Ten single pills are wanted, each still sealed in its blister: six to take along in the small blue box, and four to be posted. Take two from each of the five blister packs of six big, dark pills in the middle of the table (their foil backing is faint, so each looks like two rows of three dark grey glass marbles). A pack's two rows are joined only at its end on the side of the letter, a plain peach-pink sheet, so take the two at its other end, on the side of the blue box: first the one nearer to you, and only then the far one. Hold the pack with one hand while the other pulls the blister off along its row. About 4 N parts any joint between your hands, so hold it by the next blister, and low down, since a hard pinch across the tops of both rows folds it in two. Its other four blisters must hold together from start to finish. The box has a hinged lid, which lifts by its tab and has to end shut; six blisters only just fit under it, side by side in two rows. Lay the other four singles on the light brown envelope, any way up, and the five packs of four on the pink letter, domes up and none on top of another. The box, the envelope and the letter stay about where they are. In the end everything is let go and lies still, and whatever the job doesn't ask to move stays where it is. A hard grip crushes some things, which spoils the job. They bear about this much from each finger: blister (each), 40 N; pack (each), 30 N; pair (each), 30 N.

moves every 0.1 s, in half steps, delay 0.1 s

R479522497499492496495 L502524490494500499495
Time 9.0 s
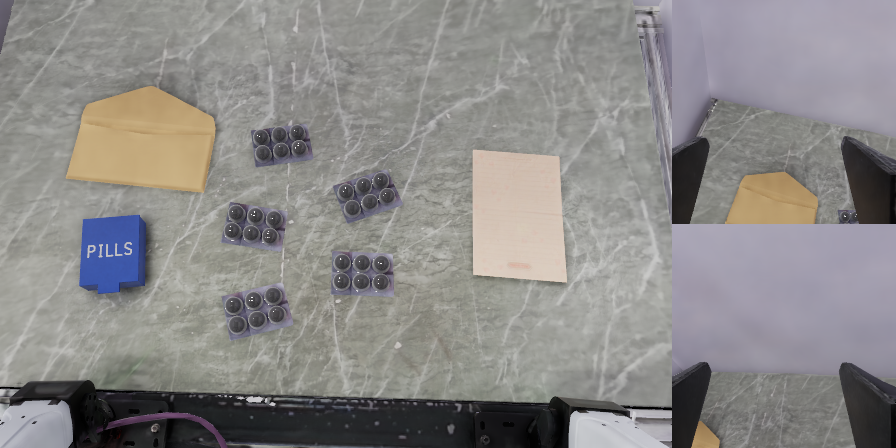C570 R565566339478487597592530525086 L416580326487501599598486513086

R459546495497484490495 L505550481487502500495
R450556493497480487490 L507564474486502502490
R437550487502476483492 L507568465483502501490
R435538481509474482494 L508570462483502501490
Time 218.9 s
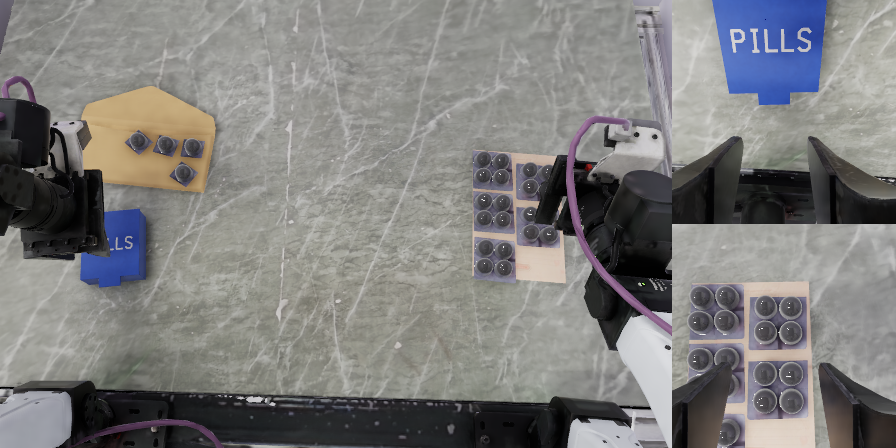C570 R582678329508551586600499491059 L422677303500597523600498508047

L494480505503498503509
L494480508
L495480509
L496482511
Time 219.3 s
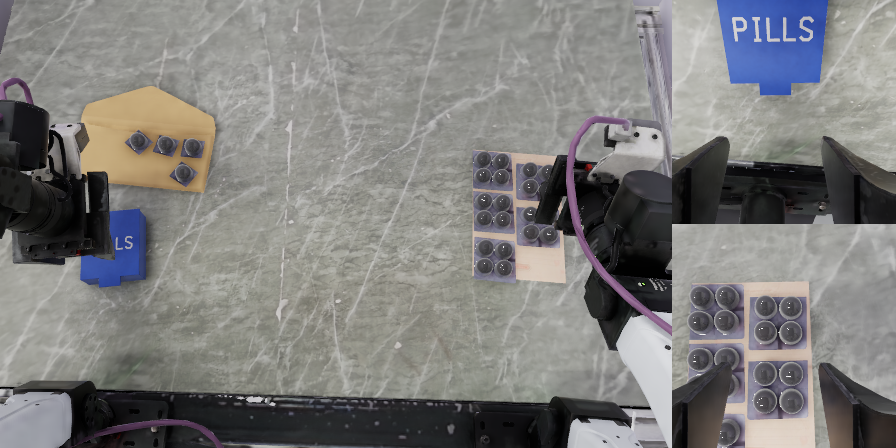C570 R582678329508551586600499491059 L422676302499598522600499509060

L498486510
L498492504
hold
hold
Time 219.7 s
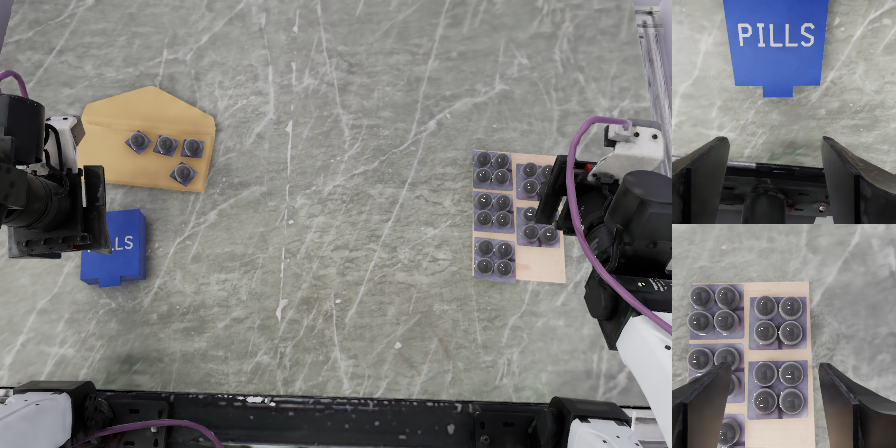C570 R582678329508551586600499491059 L422674303498597524600500509060

hold
hold
hold
hold
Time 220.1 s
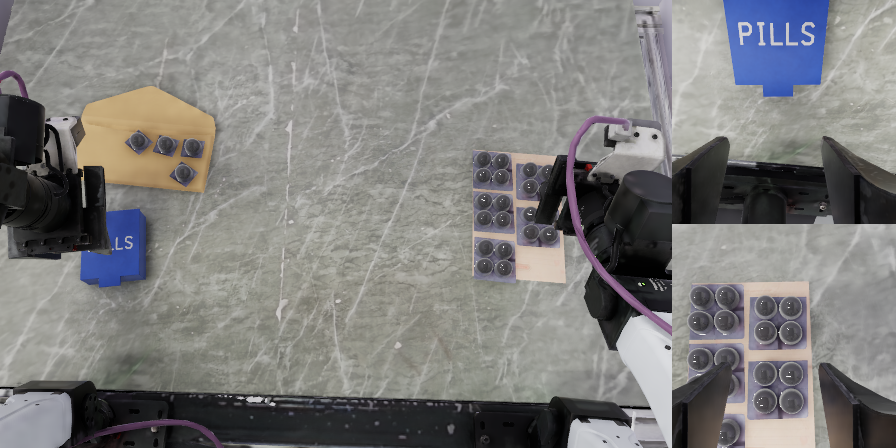C570 R582678329508551586600499491059 L422674303498597524600500509060

hold
hold
hold
hold
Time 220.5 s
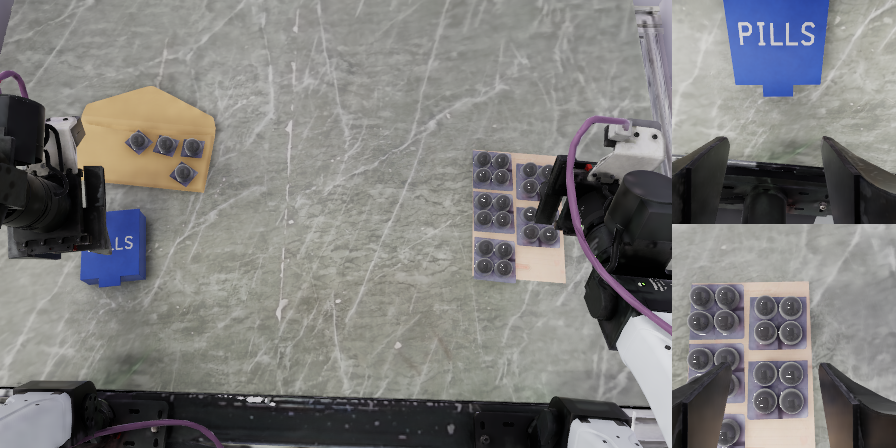C570 R582678329508551586600499491059 L422674303498597524600500509060

hold
hold
hold
hold
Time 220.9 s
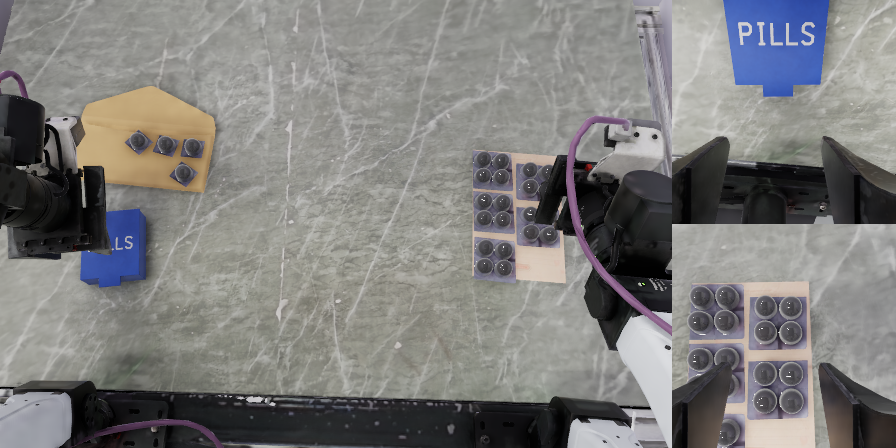C570 R582678329508551586600499491059 L422674303498597524600500509060

done
